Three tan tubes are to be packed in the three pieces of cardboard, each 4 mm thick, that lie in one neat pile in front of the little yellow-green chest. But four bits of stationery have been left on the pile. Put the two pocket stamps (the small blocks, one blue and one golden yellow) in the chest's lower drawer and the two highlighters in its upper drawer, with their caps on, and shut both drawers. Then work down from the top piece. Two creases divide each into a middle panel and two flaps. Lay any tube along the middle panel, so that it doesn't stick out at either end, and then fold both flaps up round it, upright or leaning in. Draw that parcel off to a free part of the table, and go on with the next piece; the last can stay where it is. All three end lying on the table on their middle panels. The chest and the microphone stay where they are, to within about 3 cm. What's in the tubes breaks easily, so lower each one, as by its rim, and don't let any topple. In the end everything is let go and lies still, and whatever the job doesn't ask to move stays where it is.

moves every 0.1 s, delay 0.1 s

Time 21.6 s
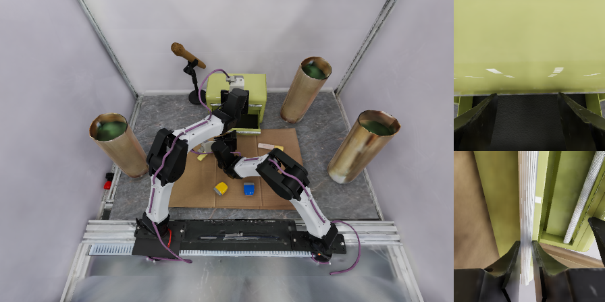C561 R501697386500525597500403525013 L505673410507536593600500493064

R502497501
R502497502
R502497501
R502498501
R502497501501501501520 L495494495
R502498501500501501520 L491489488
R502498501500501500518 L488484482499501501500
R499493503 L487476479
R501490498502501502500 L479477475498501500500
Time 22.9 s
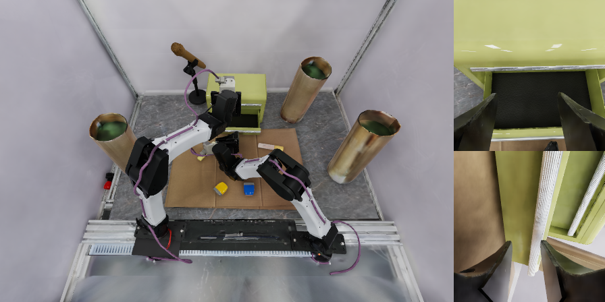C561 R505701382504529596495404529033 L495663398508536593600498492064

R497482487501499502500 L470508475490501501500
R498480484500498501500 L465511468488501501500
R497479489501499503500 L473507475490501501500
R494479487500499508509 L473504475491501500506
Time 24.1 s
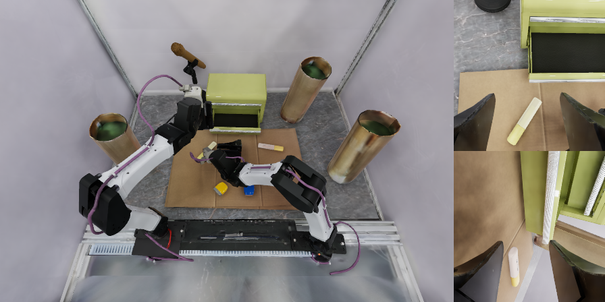C561 R505696367501543590510410543052 L467657376509546588600493494069

R485488483494498518510 L476514469489502501506
R484488480492498520507 L469519464487501502500
R484487485494498517500 L474517470488500502500
R483487484494499518510 L477516469489501502500
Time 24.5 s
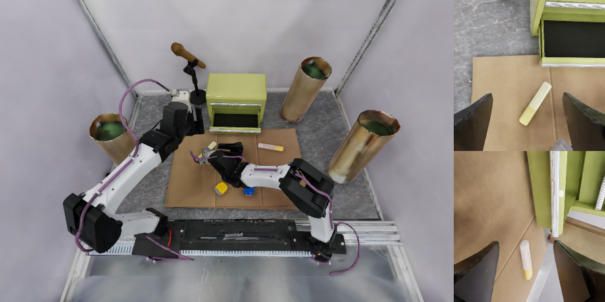C561 R504695361497549587521415549061 L459656368508549587600492495075

R483489483494499519510 L479521466489501503500
R482488480492499520508 L474526459487500503500
R482486485495498518500 L480522467489500503500
R482485485494498518508 L482522466489500503500
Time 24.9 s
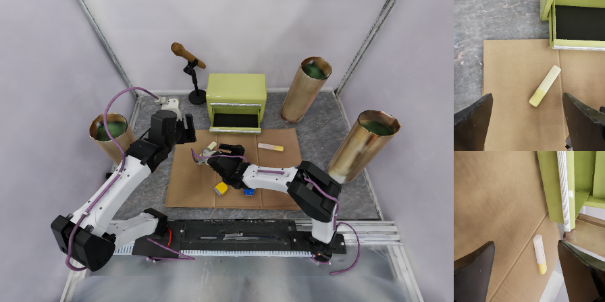C561 R503694356493555583532422554071 L453657358508552585600491496075

R482487483493499519508 L483527464489500504500
R481488479492499520506 L479534457487499506500
R482488484494498518500 L483527465489499505500
R482488483494498518505 L485527466490498505500
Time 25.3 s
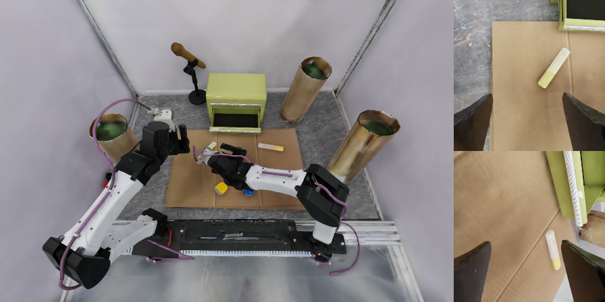C561 R502692351487559579542430559079 L448660348507554584600492497075

R482490482493498519505 L486531465490496507500
R481491478492498520500 L484538458489495508500
R481490483494498517500 L487532466489496508500
R480489483494498518500 L486531467490495508500
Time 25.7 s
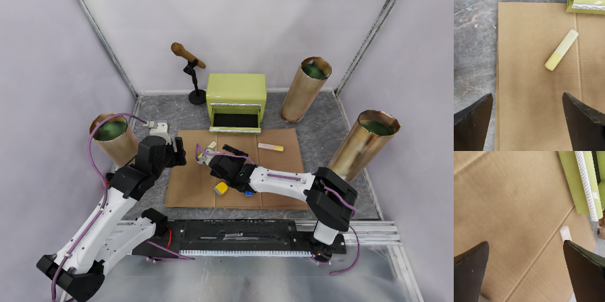C561 R501691346481563575550440563083 L446665338505556583600494498075

R480489483493498518500 L487533466491495509500
R480490479492498520500 L488540458491495510500
R480489483494498518500 L487533466492495509500
R479489481494498519500 L488531467493494508500
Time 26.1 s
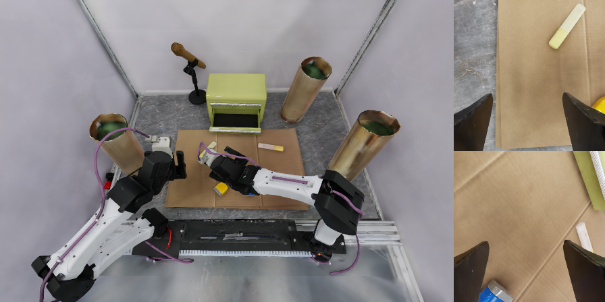C561 R499691341475566571557451565083 L446672328505558581600497496075

R478491480493498520500 L491531467493494507500
R478492477492498521500 L495533462494496506500
R475492472490498525500 L499532462494496504500
R472491471490498527500 L497528468495493502500
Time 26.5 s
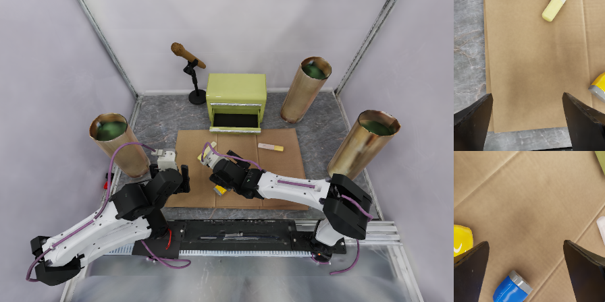C561 R498692334469568566564463568083 L451679318509562578600496491075

R472491477492497524500 L492520479497491502500
R472491479493498523500 L486515491498490505500
R472491482494498522500 L482509498500490507500
R474491482494498521500 L482506501501492509500
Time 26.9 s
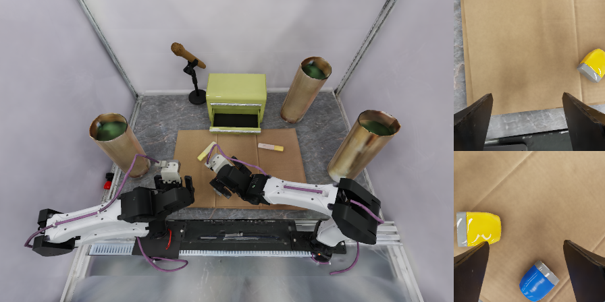C561 R497694327461570560569479569083 L453683312512564576599489494075

R475489485495498520500 L483506501501495510500
R475486490497498518500 L484506501500497511500
R477486492499498516500 L484505501500498512500
R478487492499497515500 L486505501500498511500
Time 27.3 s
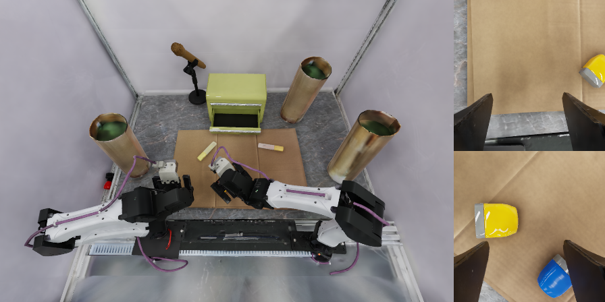C561 R496696322456570557572489569083 L452684313508564577600490498075

R479488492499497514500 L489503500500499508500
R480487493499497514500 L493501500500499505500
R479487493499497514500 L496500500
R479486495500497513500
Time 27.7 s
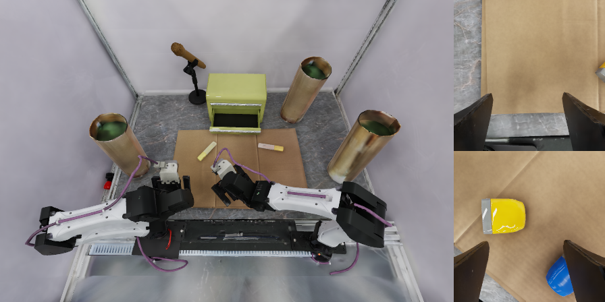C561 R496698320455570555573494568083 L449685313501564576600498500075

R479484497501496511500
R479483499502496511500
R480483500502496510500
R480483500502496510500
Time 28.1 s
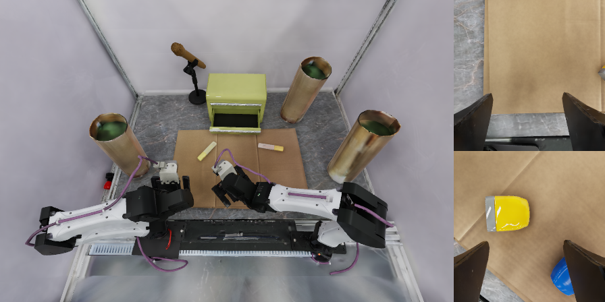C561 R496698319454570555573496568083 L448685313501564577600499500075

R481483500502496510500
R482484500502496509500
R486487501502497507500
R491492502502498504500
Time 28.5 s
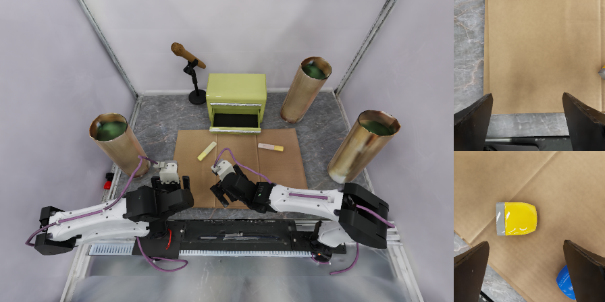C561 R492695319448566554572500570083 L448685313501564576600499500075

R495495502
R498497502
R499499501
hold
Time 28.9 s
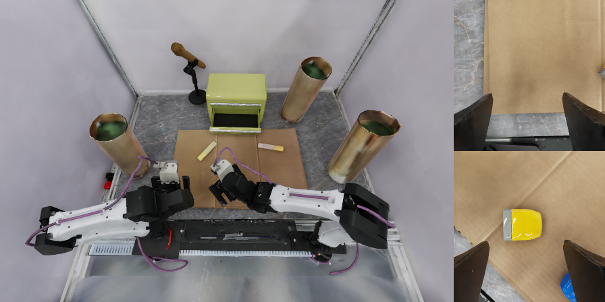C561 R491694319446565554571501570083 L448685313501564576600499500075

hold
hold
hold
R497505502
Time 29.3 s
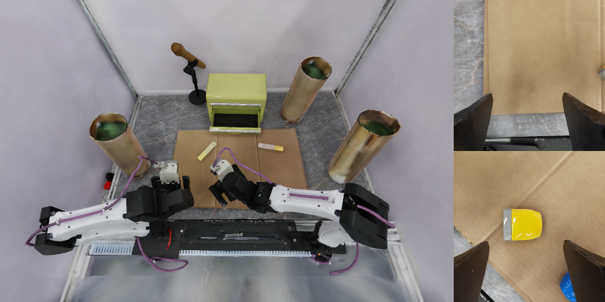C561 R491694319446565553571501571083 L449685313501564577600499500075

R495510503
R491519504500501500500
R490526505
R492524504
R494520504
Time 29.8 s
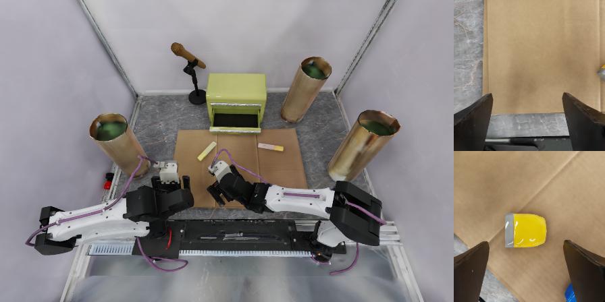C561 R488699320446565553570501571083 L449685313501564577600498500075

R496517505
R497516504
R499518504
R501518503
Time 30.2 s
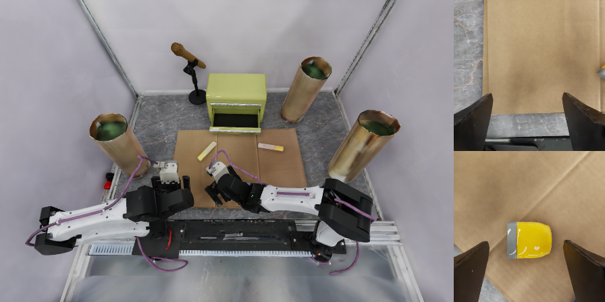C561 R486701321445564554571502571083 L449685313501564577600498500075

R501518504
R503517503
R503518504499502498500
R504518504499502498500
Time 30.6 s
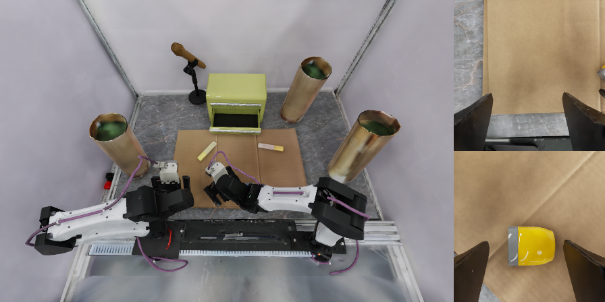C561 R485703321444563554570502571083 L449685313501564577600498500075

R505517503499502498494
R506515503499502497494
R506512502499502498488
R507512502499502497488
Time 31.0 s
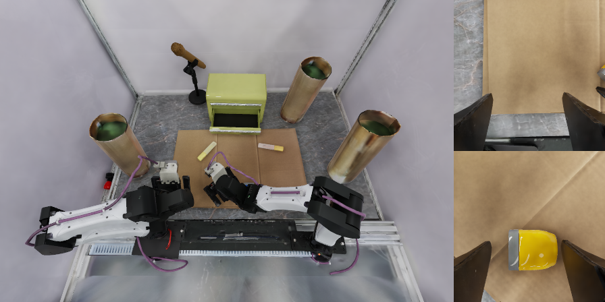C561 R484705321444563554570502571076 L449685313501564577600498500075

R507512502499502497488
R507512502499502497488
R507511502499502497488
R506508501499501498488
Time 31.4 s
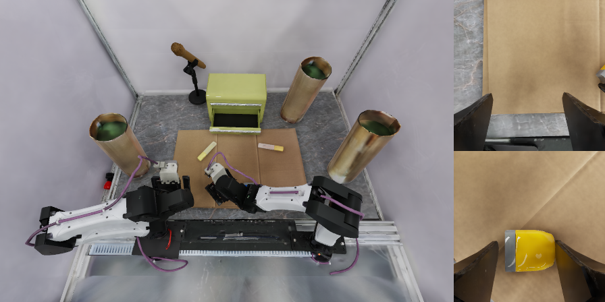C561 R484706321445564554571501571058 L449685313501564577600498500075

R505505500499501499488
R504504500500501499488
R504504500499501499488
R504504500499501499494
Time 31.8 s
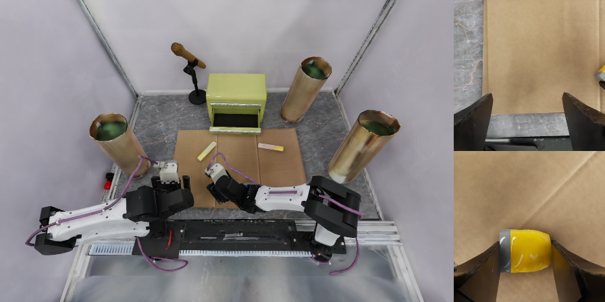C561 R484706322445564554571501571052 L449685313501564577600498500075

R504504500499501499494
R504504500499501499494
R504504500499501499504
R504503500
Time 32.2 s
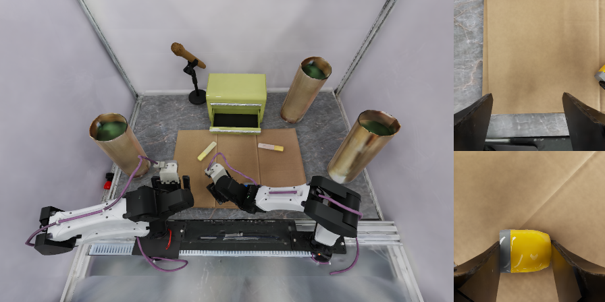C561 R484707322445564554571501571053 L449685313501564577600498500075

R504504500
R504504500
R504504500
R504504500
R504504500
R504504500
R504504500
R504504500
R504504500
R504504500
R508499498498501496500
R512495496497501494500
R513479505498503495500
R514463514499506497500
R516460529500510498500
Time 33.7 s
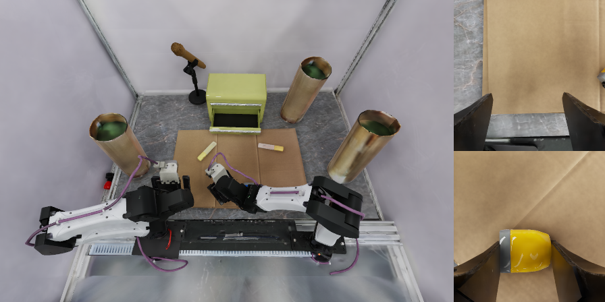C561 R488706322449568553572499570053 L449685313501564577600498500075

R513457540502513502500
R513461545502514503500
R514467545502515502500
R514468545502515502500
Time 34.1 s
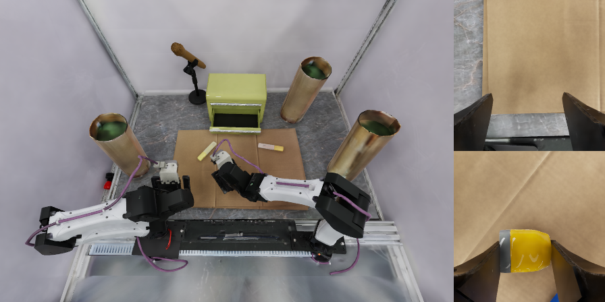C561 R494699334457568559580499560053 L449685313501564577600498500075

R512468546503515502500
R513472546502515502500
R515477546501515501500
R516478545501515500500
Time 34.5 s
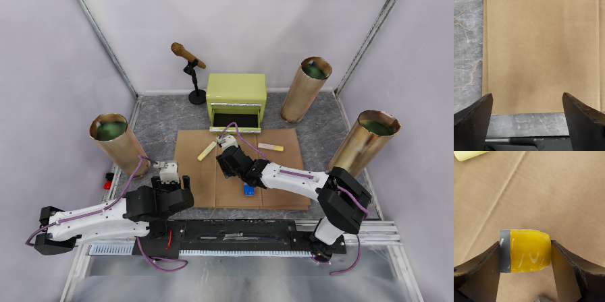C561 R498694347465567566588499547053 L449685313501564577600498500075

R516477545501515500500
R516475545502515500500
R516475544502515500500
R517476544502515500500
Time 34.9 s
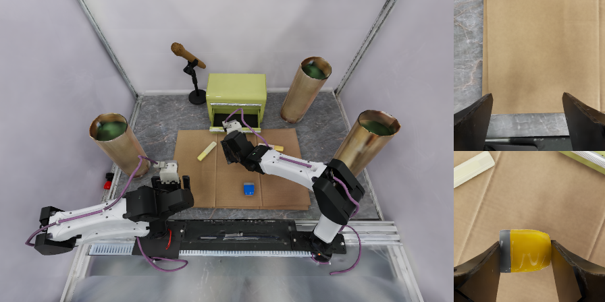C561 R503690361476567571594498534053 L449685313501564577600498500075

R518477544502515500500
R518478544501515500500
R519478545501516500500
R519478545501516500500
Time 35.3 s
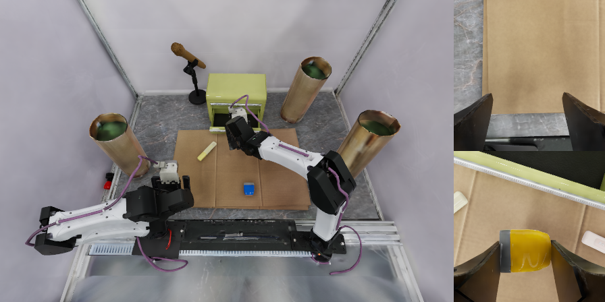C561 R508687375486567573598498520053 L449685313501564577600498500075

R519479543502516500500
R517479543503515501500
R514480544504514503500
R512479546505513504500
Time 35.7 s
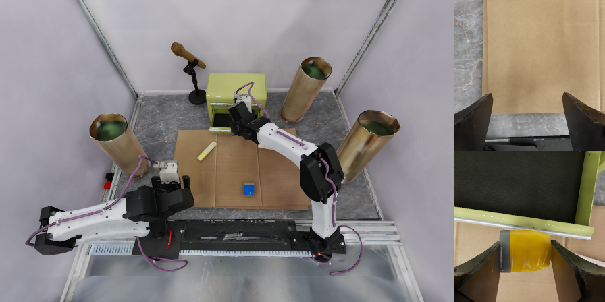C561 R513684388496566575600499506053 L449685313501564577600498500075

R509480534504510503500
R508490531504508502500
R506498529504506501500
R504507529504504501500
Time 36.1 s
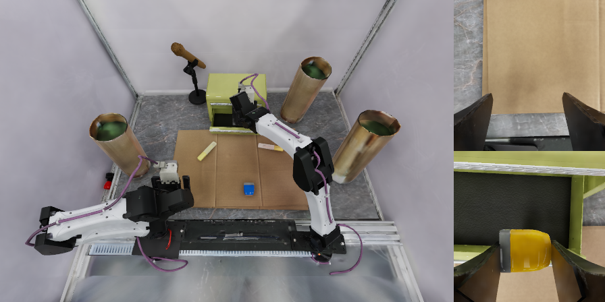C561 R515685398501564577600501498053 L449685313501564577600498500075

R504511529504503501500
R503509525505502501500
R499502523507501502500
R496498522508500503500
